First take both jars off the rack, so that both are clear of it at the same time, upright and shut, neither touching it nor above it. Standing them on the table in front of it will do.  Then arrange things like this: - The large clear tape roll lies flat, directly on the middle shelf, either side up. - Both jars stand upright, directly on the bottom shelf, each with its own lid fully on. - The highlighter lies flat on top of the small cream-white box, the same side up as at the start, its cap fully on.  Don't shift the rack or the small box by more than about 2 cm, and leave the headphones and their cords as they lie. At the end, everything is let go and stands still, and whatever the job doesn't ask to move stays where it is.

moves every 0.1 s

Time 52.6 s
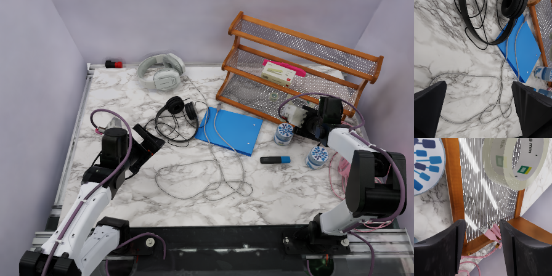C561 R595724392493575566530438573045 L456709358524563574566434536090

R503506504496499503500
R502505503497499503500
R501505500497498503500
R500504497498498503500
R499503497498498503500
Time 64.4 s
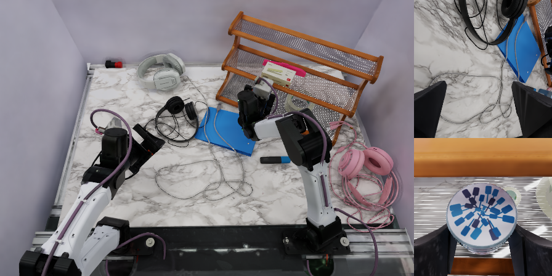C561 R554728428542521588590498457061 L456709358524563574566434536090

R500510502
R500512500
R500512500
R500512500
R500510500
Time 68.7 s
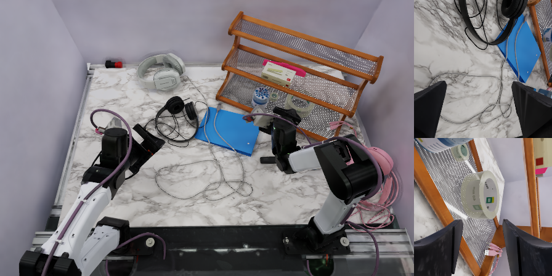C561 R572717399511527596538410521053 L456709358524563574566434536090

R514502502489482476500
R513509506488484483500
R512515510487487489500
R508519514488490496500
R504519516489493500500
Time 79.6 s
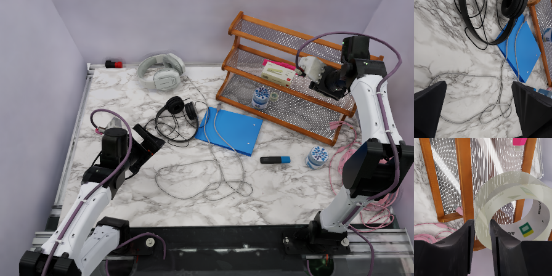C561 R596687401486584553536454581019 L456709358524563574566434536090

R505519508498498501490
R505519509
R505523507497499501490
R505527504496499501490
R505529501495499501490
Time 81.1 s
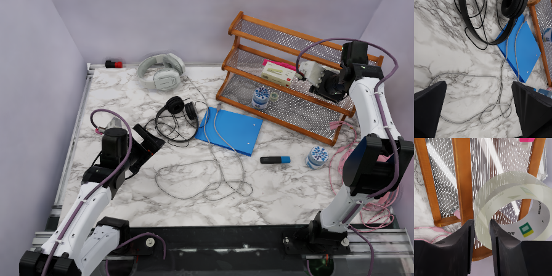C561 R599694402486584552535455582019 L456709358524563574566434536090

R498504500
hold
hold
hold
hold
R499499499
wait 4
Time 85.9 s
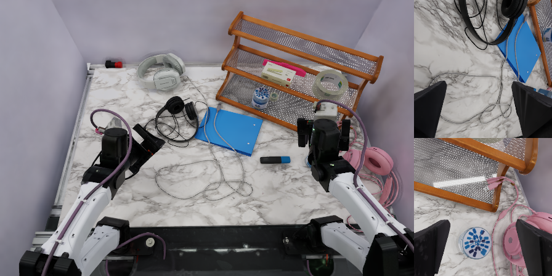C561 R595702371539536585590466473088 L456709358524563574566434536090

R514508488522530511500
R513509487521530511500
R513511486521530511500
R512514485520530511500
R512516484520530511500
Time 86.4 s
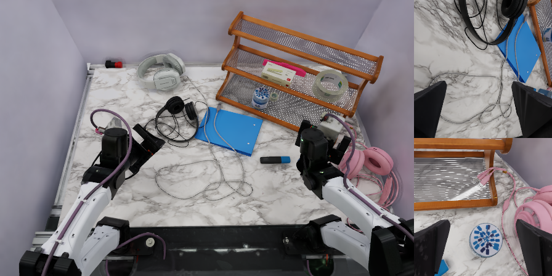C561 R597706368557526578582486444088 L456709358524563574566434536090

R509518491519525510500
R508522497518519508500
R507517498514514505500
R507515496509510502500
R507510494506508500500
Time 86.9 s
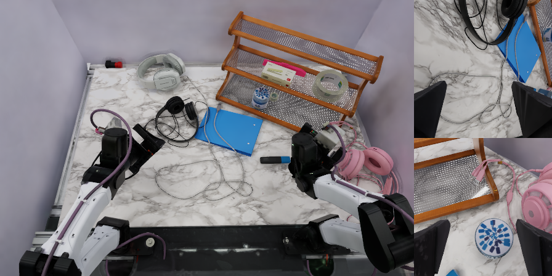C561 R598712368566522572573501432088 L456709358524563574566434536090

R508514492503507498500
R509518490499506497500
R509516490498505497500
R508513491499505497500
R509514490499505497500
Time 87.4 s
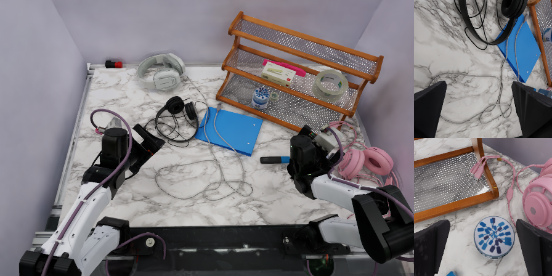C561 R598716368567522571572501431088 L456709358524563574566434536090

R509516489498505496500
R510515489497505496500
R509510490498505497500
R509507491499505497500
R508506491499505497500
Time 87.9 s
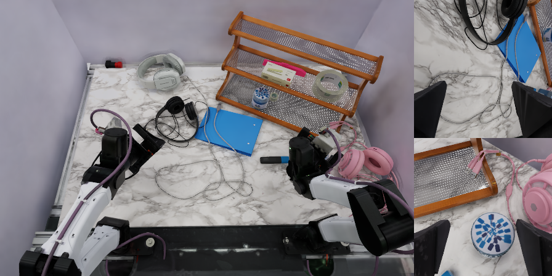C561 R598718367567522570572499431088 L456709358524563574566434536090

R508506491499505497500
R508506491499505497500
R508505491499505497500
R508505491499504497500
R506503493500503498500
R504500496
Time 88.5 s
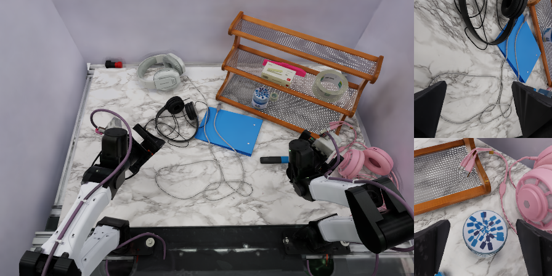C561 R600720365570522568570497429088 L456709358524563574566434536090

hold
hold
hold
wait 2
R499506503502500501500
R498513506505500502500
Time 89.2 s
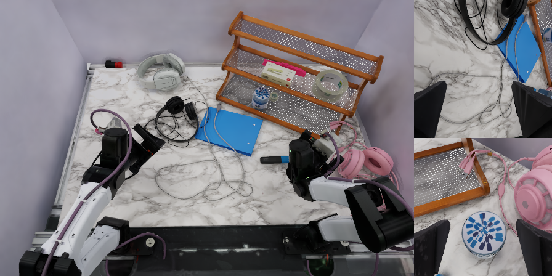C561 R600720365571521567569498428088 L456709358524563574566434536090

R498524505504500501500
R499530504503499501500
R499522505505499502500
R499514507507499502500
R498510506505499502500
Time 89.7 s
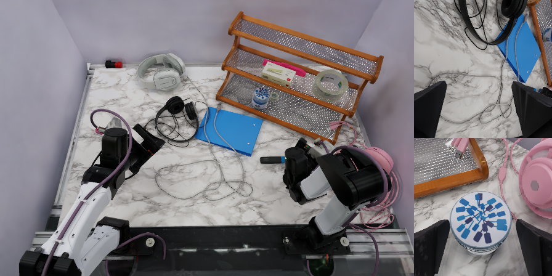C561 R601733364571521567569495428088 L456709358524563574566434536090

R499513504502499501500
R500509502501499501460
R500505502501499501460
R500500502501499501467
R499499503501499501485
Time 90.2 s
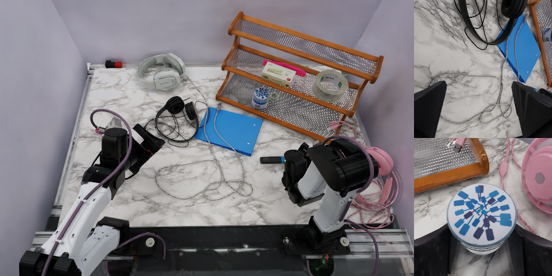C561 R601735364571521567569496428061 L456709358524563574566434536090

R499500503501499501485
R499499503501499501485
R501493500497499500490
R502486497494499498490
R502472500497499499490
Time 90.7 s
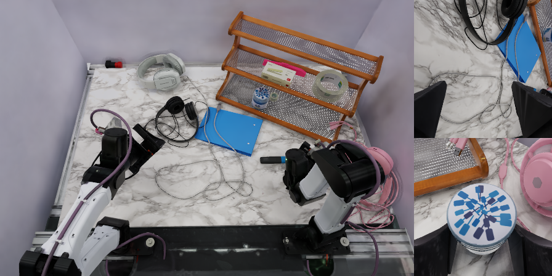C561 R601732365571521567569496428061 L456709358524563574566434536090

R501463504501500500490
R501476504
R500490504497499499490
R499501502495499499490
R498503502495499499490
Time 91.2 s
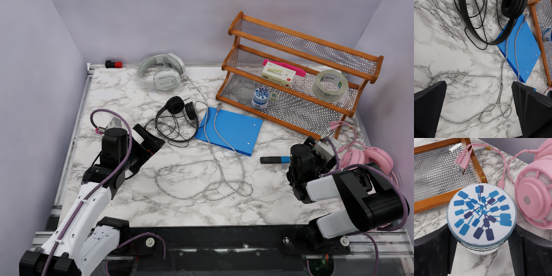C561 R602725365571520568569498428061 L456709358524563574566434536090

R498501503497499500490
R498499505
R497497505
R498496505
R499497503
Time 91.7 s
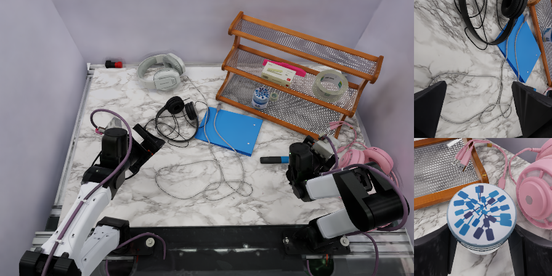C561 R601725365570522568570495429061 L456709358524563574566434536090

R499497501
R500497501
R500497501
hold
hold
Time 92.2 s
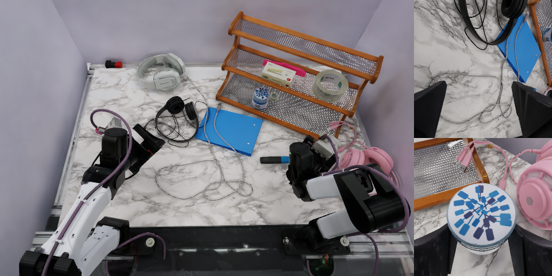C561 R601725366570522568570496429061 L456709358524563574566434536090

hold
R494498510501496500490
R488496519501491500490
R481495532501484500490
R476495540500479499490
R478496535500481498490
R477495538501480498490
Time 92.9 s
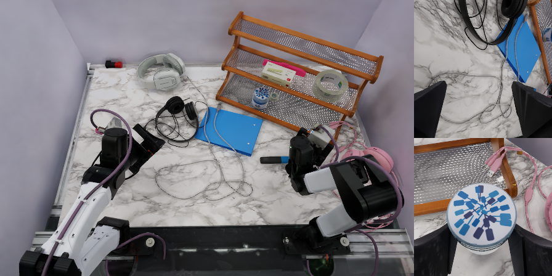C561 R595724376558522578581497441061 L456709358524563574566434536090

R476494540501480499490
R478494539502481499490
R487496542502485499490
R495500544502488498490
R500502538501491498490
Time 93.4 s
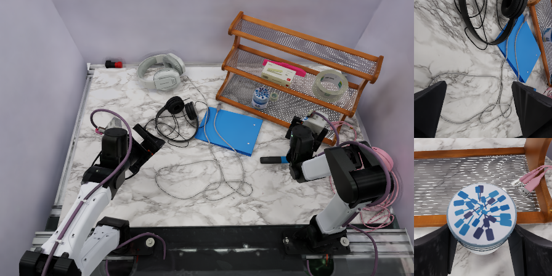C561 R592724390546523586589497454061 L456709358524563574566434536090

R505502536502494499490
R507501532503495499490
R509502531503497499490
R507502524503497499490
R504503519503497499490
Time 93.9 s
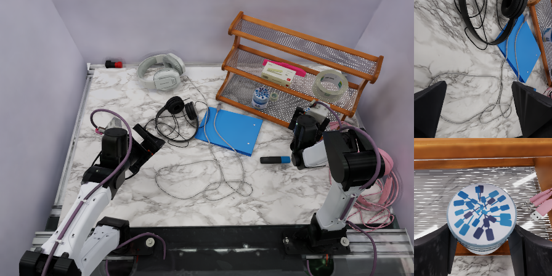C561 R596726400545524586589497455061 L456709358524563574566434536090

R503502517503497499490
R503503516504498499490
R502501513503498499490
R501501510503498499490
R500501508503498499490
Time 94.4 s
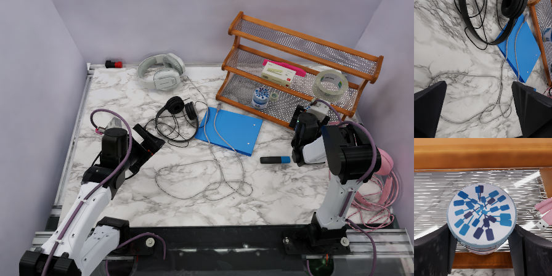C561 R597729404544524587589497455061 L456709358524563574566434536090

R500504508503499498490
R501506507
R501505507502499498490
R501500506503499499490
R500500504
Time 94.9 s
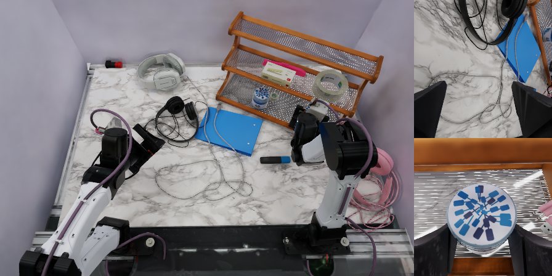C561 R598731406544523587589497455061 L456709358524563574566434536090

R500500503
R499500503
R499500503
R499500503
R499500502
hold
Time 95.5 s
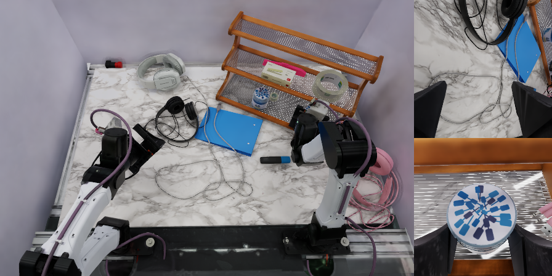C561 R598731406544522587589497455061 L456709358524563574566434536090

hold
hold
hold
R500500500500500500520
R500500500500500500520
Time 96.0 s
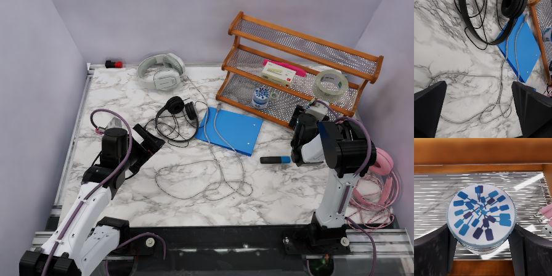C561 R598730407544521587590497456070 L456709358524563574566434536090

R500500500500500500518
hold
R500502499
R500502499
R500502499
R496500488
R492498477498502500500
R488495463495501499500
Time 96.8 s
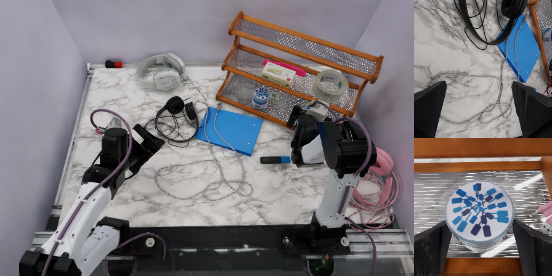C561 R598731404544522587590496456079 L456709358524563574566434536090

R486491453494501499500
R487488458494501499500
R490481458495500500500
R491478455494499500500
R486474456495492500474
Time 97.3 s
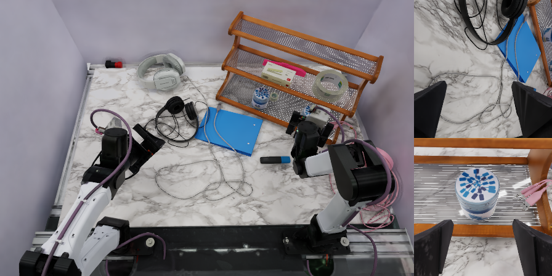C561 R593720391542522588591495458076 L456709358524563574566434536090

R480471463497486500474
R478489472495479498481
R476509476490474496500
R475524479487471495500
R476526481486470495500
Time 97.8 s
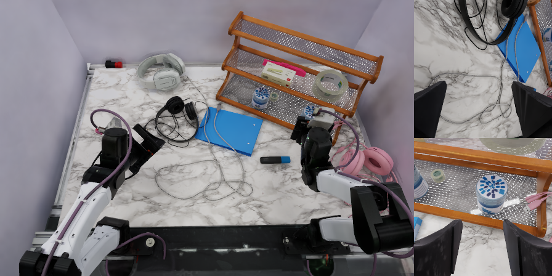C561 R587710385521520596598495479054 L456709358524563574566434536090

R477520482489470495500
R475517482490469495500
R474517480491468496500
R474517480490468496500
R474518479490468496500
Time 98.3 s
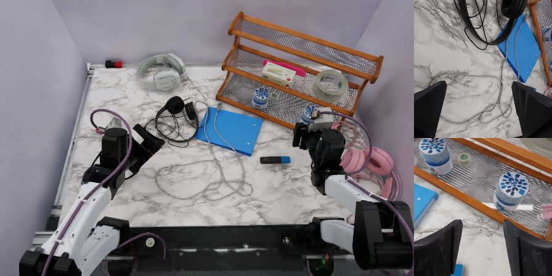C561 R581710381492525596599490511054 L456709358524563574566434536090

R473517479491467496500
R473514480492467497500
R473509481493467497500
R473504482494467498500
R473501483495467498500
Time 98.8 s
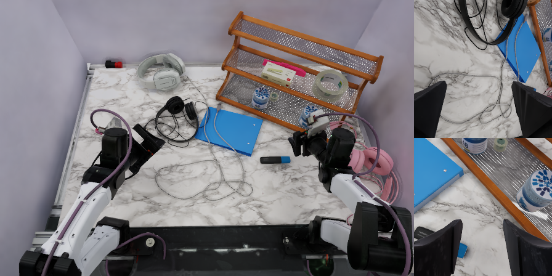C561 R576714376463534586589488544054 L456709358524563574566434536090

R475504481495468498500
R475508479493468498500
R476512477492468499500
R476511476492468499500
R477511474492468499500
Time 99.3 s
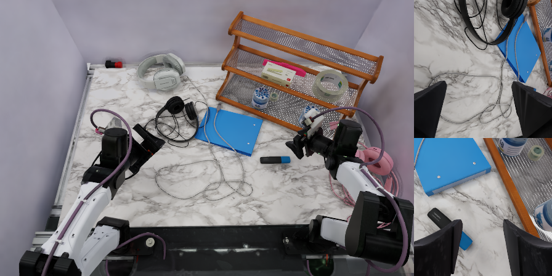C561 R570714373439540568569486570054 L456709358524563574566434536090

R477511472492468500500
R478510471492468500500
R478509469491469501500
R479508468491469501500
R478506467491470502500
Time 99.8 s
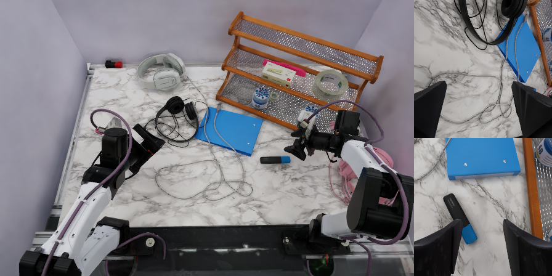C561 R567717370423547543541486590054 L456709358524563574566434536090

R478505466491470503500
R477503465490470503500
R477501466490470503500
R475500467490470504500
R478506474492475504500
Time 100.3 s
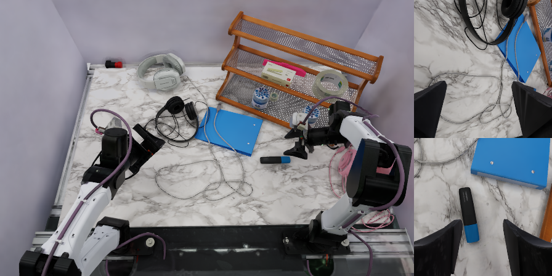C561 R564719367416552515510488599054 L456709358524563574566434536090

R482510481493481503500
R486512486495487503500
R489508488495491502500
R491507487494494502500
R492507486492496502500
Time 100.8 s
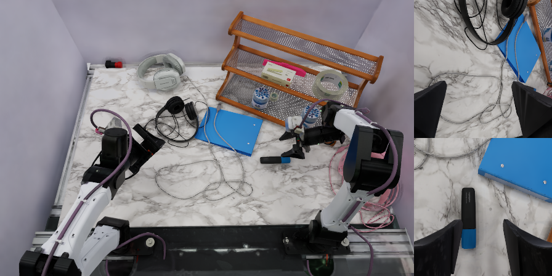C561 R562724367414551504497486599054 L456709358524563574566434536090

R492508484490497503500
R492509484490498503500
R492508485490498503500
R492508485490499503500
R492507486490499503500
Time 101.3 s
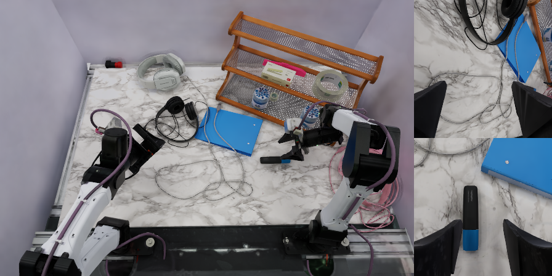C561 R562727366414551502496490599054 L456709358524563574566434536090

R492504486491499502500
R492502486492499502500
R492500486493499502500
R492500486492499502500
R492500485492499503500
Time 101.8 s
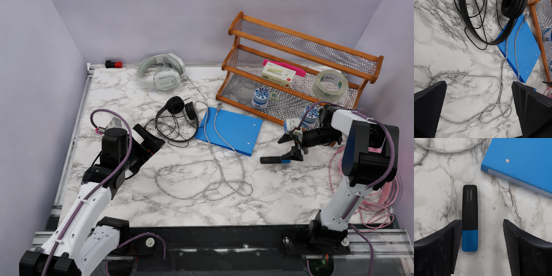C561 R561728366414551501496490599054 L456709358524563574566434536090

R493500485492499502500
R494500486493499502500
R496500489494500502500
R497500492495500502500
R499501494497501502500
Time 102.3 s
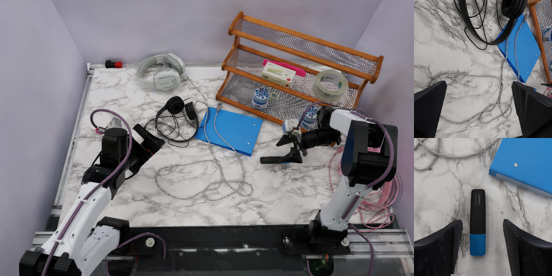C561 R560728363414550497494495600054 L456709358524563574566434536090

R499501497
hold
R500498502
R500498503
R500498503
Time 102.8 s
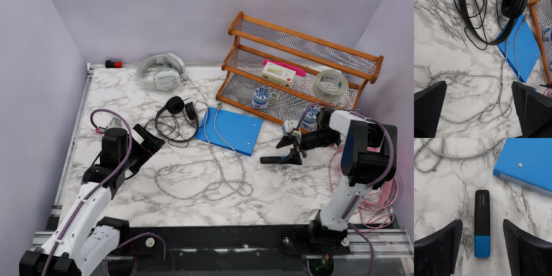C561 R560728362413549497495497600054 L456709358524563574566434536090

R500498503
R500499502
R501499502
R501500502
hold
R500508502
R500515502502500499500
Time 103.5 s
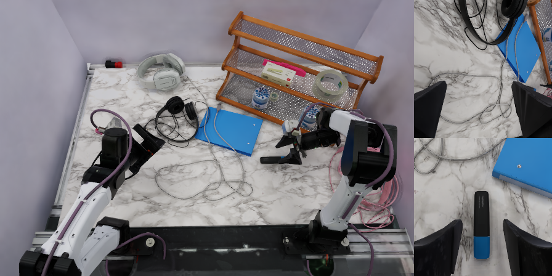C561 R559728362413549497495497600054 L456709358524563574566434536090

R501521503
R502523503503500499500
R502520505503500499500
R502516505504499499500
R501513504503499499500
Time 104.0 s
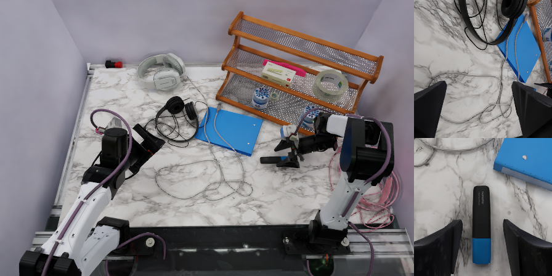C561 R559735362413549498495496600054 L456709358524563574566434536090

R501512501501499499500
R501512499
R501512498499499499500
R501511498
R501509498
